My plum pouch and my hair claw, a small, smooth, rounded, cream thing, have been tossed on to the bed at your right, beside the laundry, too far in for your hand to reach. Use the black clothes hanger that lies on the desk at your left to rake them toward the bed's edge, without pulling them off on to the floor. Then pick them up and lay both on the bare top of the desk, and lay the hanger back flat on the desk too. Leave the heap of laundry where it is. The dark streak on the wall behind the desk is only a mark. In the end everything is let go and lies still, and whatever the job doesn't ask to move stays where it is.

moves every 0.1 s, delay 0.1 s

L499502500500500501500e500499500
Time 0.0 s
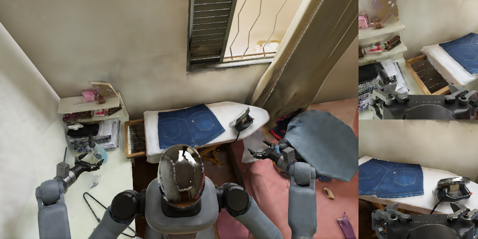C557 R604753371465557575590498543103e608727229 L382756358527558577594500467104e394725216

L498508498499502504500e500496499
L496516496499504508500e499492498
L496524494498506511500e499489498
L495531490497509514500e499486497
L497536485496512516500e498483497
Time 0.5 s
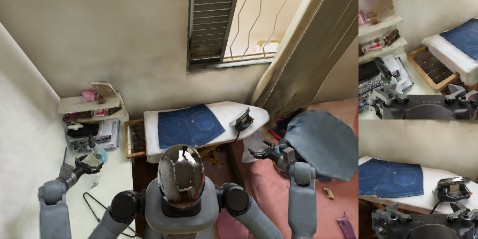C557 R604753371465557575590498543103e608727229 L379764356524563574591512460104e393722215

L499542480494515517500e498480497
L502546474493518518500e498478498
L506549466492521518500e498476498
L510551458490524517500e498475499
L514550451489527515500e498475500
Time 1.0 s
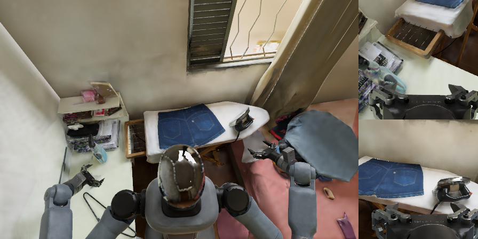C557 R604753371465557575590498543103e608727229 L380786342521578559565534432104e393711214

L517548444488530512500e497475502
L518545436487531509500e497476502
L516541431486530507500e498477503
L515535428485529505500e498477503
L514528428486527503500e498479504
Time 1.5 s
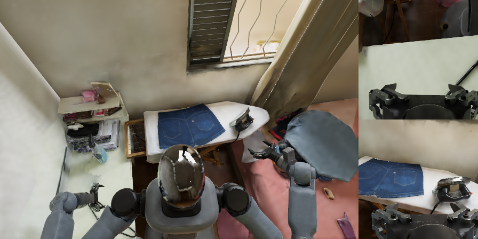C557 R604753371465557575590498543103e608727229 L388810311527593525511523403104e392699214

L512521431487525501500e499481503
L509515438488521500500e499484504
L506510448489517500500e498487504
L504505461492513499500e498491503
L504502478496508499500e499495502
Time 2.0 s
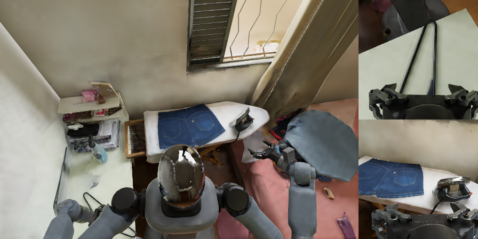C557 R604753371465557575590498543103e608727229 L392819280529595494472502404104e391691216

L501501491498503499500e499498501
L501500498
hold
hold
hold
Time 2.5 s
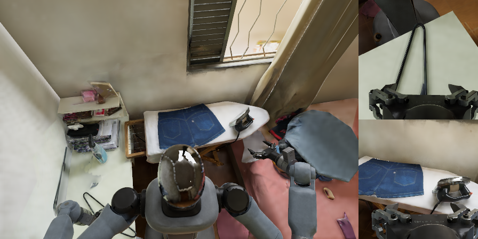C557 R604753371465557575590498543103e608727229 L393819276530595490468500405104e390690217

L501502499500500500460
L501503498500500500460
L501504498500499500460e509515490
L501504498500499500460e511517488
L502504499501499500471
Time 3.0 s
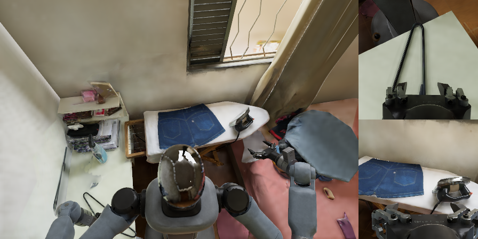C557 R604753371465557575590498543103e608727229 L393820275530595489468499405058e392693215

L501504498500500500484
L501504498500500500495
L501504498
L501504497
L501504497e505506496
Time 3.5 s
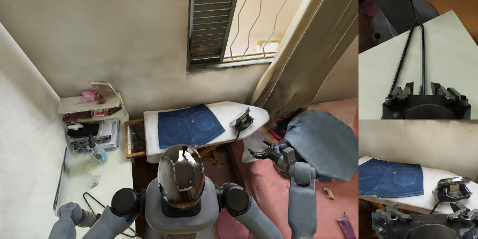C557 R604753371465557575590498543103e608727229 L393822274530595490468500405036e393696213

L501503498e504506496
L501504499
L501504499
L501505499
L501505499
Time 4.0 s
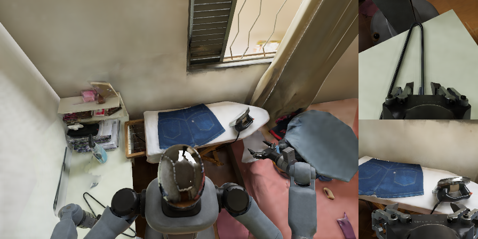C557 R604753371465557575590498543103e608727229 L394824273530595490468500405035e394698212

L501505499500499500500
L501504499
L500504499
L500504499e497496502
L500504499e496496503
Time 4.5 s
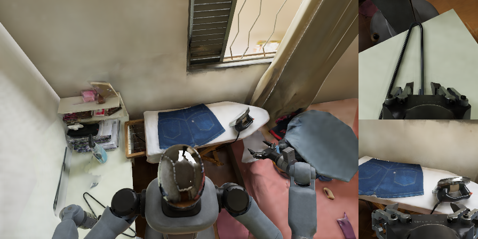C557 R604753371465557575590498543103e608727229 L395826273530595490468500405035e394699212

L500504498
L500505499
L500505500
L500505500
L500505500
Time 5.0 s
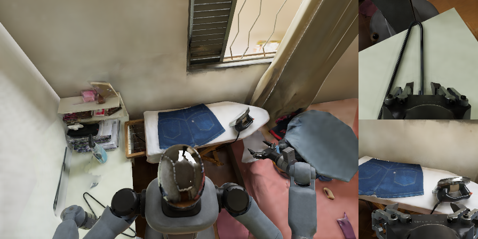C557 R604753371465557575590498543103e608727229 L396828272530595490468500405035e393699213

L500504500
L500504500e495496504
L500504500e494495504
L500504498
L500505499
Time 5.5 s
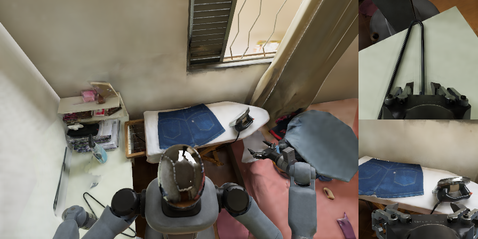C557 R604753371465557575590498543103e608727229 L396830272530595490468500405035e392699214

L500505500
L500505500
L499504500
L500500500
hold
L500499500
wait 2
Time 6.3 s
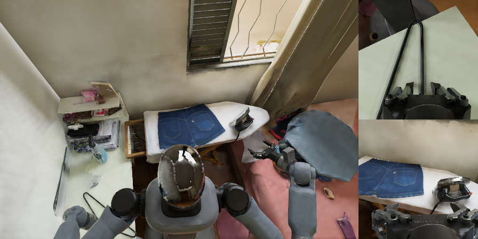C557 R604753371465557575590498543103e608727229 L397831272530595490468500405035e392699214

L499499501
L499499501500500500465
L500500500500500500465
L500500500500500500476
L500500500500500500494
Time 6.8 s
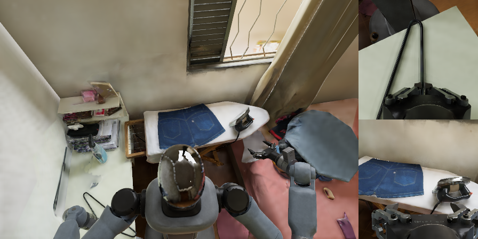C557 R604753371465557575590498543103e608727229 L397831272530595490469500405007e392698214

L500500500500500500494
L500500500500500500494
L501489503500499500494
L502478506500498500494
L507469516500493498494
L512465525499488496494
L512468530498486496494e502505498
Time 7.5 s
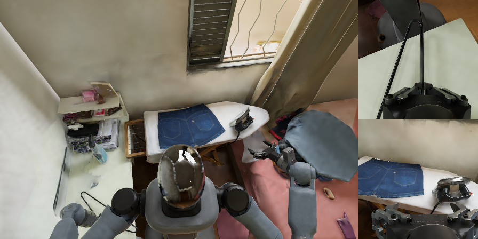C557 R604753371465557575590498543103e608727229 L399821277533594492477500403007e393695214

L513471532498486496494e503516496
L514472536500485495494
L514472535500485495494
L513473534499486495494
L513473533498486495494
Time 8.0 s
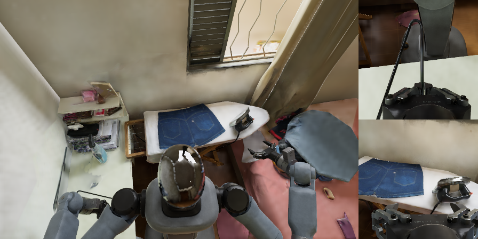C557 R604753371465557575590498543103e608727229 L406805293543590500506497400007e392697214

L513473534498485495494
L514472534499485495494
L508484520500492497494
L502495506
hold
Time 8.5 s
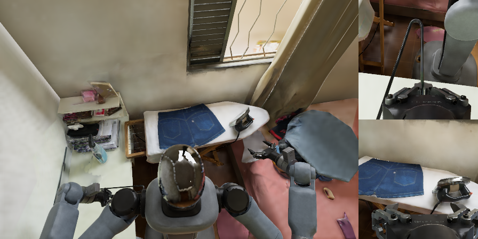C557 R604753371465557575590498543103e608727229 L412794307549587508527494404007e388698217

hold
L501500503e499501501
L505499511503501499494e494503505
L512497522505502497494e488506510
L520495533507504495494e481509516
L526492542509504494494e476511522
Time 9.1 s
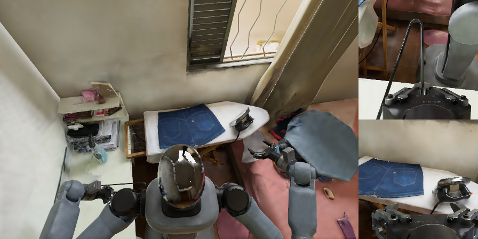C557 R604753371465557575590498543103e608727229 L415793313552585511525497403007e385700220

L532488548510504493494e474512528
L538484552511505491494e471513534
L545480555511505490494e469513542
L549476556511505490494e468511548
L554472554511506489494e470509555
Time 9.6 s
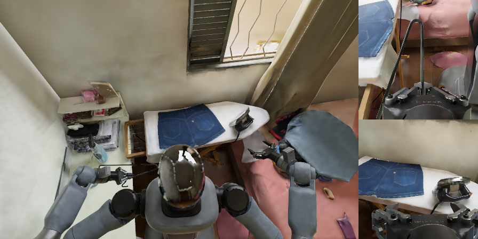C557 R604753371465557575590498543103e608727229 L435785340566572522519513403007e371706238

L558468551510506489494e472506561
L560466547509506490494e476502567
L563465541508506491494e481497571
L564466535506506491494e487491574
L565468529504506493494e494485577
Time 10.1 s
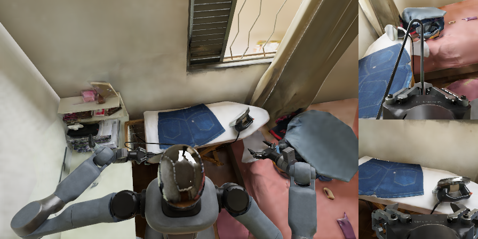C557 R604753371465557575590498543103e608727229 L467767365580554525513526404007e359706271

L563473523503505495494e501480576
L560476519503504497494e509472574
L557482514502503500494e516467571
L553489510502502502494e524464567
L549495506502502504494e530460561
